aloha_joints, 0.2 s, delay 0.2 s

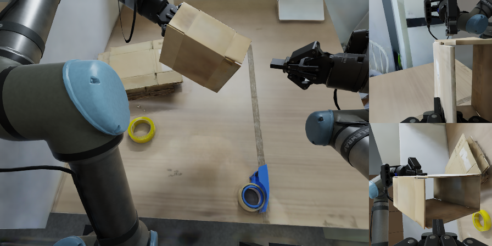R joints -85 -92 -126 6 149 63, 481 -165 380, 38 89 -27, -10 -25 -96, 0. L joints -81 -126 -55 -143 35 149, 622 43 347, -35 -88 -33, -93 37 0, 4. Camera 105 7 788, 44 9 -89, 9 -99 -5
[-1.419, -2.197, -0.955, -2.487, 0.616, 2.598, 0.04, -1.480, -1.598, -2.196, 0.113, 2.608, 1.099, 0.00]

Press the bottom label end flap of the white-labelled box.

[-1.424, -2.217, -0.929, -2.522, 0.622, 2.622, 0.00, -1.480, -1.598, -2.196, 0.113, 2.608, 1.099, 0.00]
